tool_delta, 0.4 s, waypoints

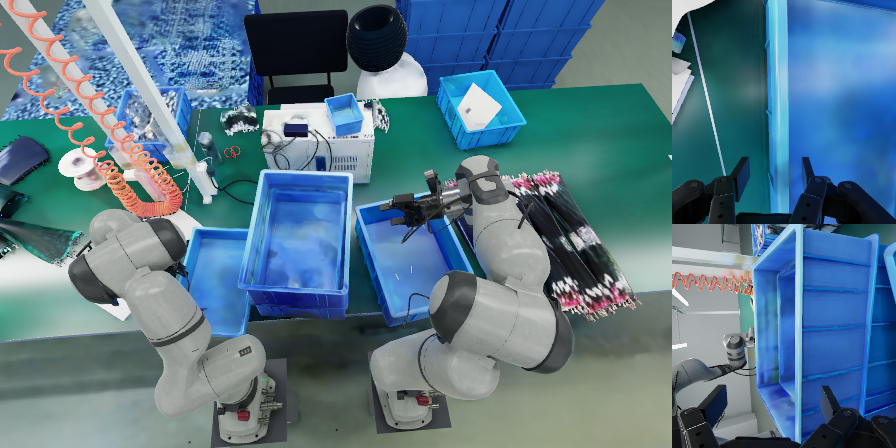R 136 928 547, -90 42 6, 42 91 -3, 88. L -613 1261 488, 32 95 -1, 95 -32 -6, 54. Camera 1347, -1 87 49, 100 1 0

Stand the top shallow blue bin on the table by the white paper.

R500500500 L498520410514499501534
